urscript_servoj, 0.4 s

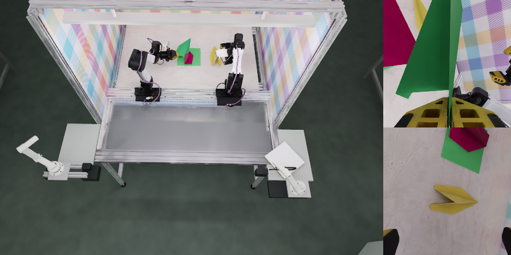R joints -7 49 59 -75 -30 -112, 181 -243 232, 42 46 -78, 80 23 56, 93. L joints -17 74 21 30 57 -53, 245 86 156, 24 -95 -22, -23 -28 93, 1. Camera -1155 -36 1700, 45 0 -89, 2 -100 0
servoj([-0.1214, 0.8485, 1.0288, -1.3113, -0.5272, -1.9528]) # right
rq_move(2) # right
servoj([-0.2939, 1.2934, 0.3720, 0.5166, 0.9913, -0.9230]) # left
rq_move(251) # left

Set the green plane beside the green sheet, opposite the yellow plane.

rq_move(0) # right
servoj([-0.0743, 1.2609, 0.3188, 0.5324, 1.0234, -0.9554]) # left
rq_move(255) # left
